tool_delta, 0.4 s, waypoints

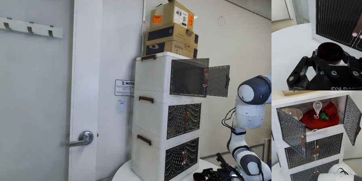R 394 532 745, -89 38 25, 27 0 96, 65. Camera 628, 0 4 100, 100 -5 0

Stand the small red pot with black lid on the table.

R455479478513504494491
